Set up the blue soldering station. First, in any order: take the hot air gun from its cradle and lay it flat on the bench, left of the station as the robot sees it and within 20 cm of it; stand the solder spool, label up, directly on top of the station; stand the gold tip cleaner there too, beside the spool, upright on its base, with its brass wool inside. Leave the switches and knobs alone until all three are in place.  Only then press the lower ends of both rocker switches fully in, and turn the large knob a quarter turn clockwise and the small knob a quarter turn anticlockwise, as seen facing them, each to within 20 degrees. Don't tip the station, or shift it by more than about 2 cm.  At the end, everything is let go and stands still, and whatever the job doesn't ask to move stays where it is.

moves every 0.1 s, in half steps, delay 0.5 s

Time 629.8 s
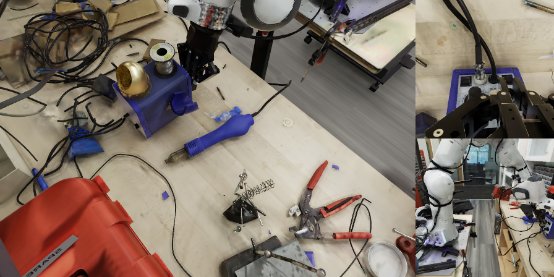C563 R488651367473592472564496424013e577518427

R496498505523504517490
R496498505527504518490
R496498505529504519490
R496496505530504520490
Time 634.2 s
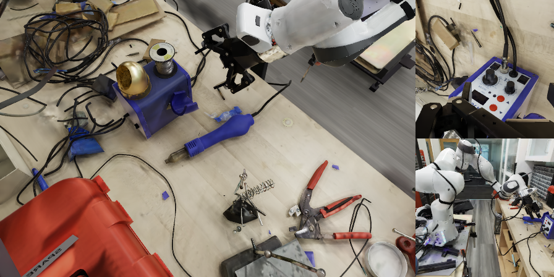C563 R497639372433572517549560436088e632545413

R503502497499492502500
R497500500500492506500
R493500502500494506500
R493500502500494506500
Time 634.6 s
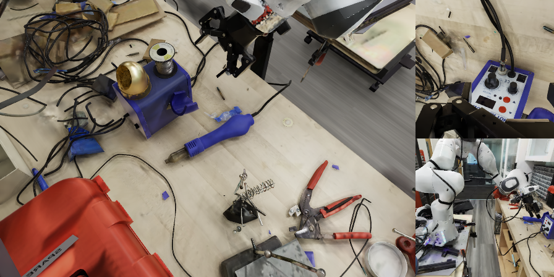C563 R499636375442581505555543429088e623528419

R493500502
R494498500
hold
hold
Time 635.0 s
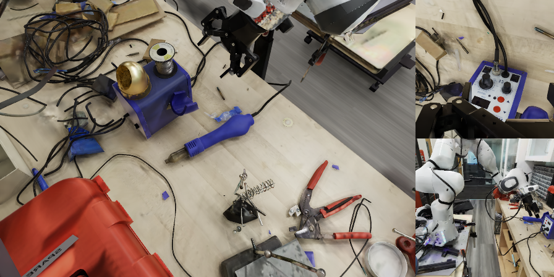C563 R500636374443582502557541429088e621525421

hold
hold
hold
hold
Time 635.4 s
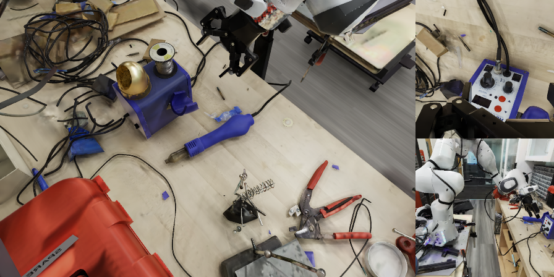C563 R499637375442581501558542430088e621525421

hold
hold
hold
hold
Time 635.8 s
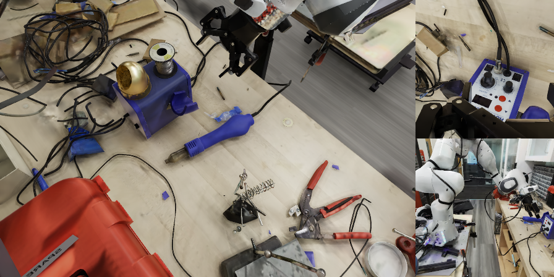C563 R499637375442581501558542430088e621525421

hold
hold
hold
hold
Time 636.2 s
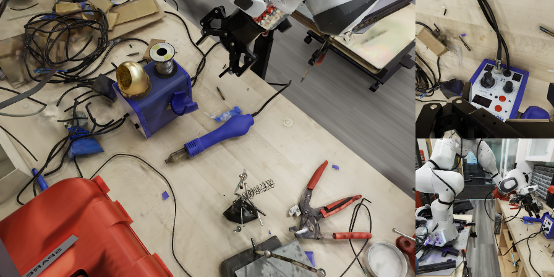C563 R499637375442581501558542430088e621525421

done
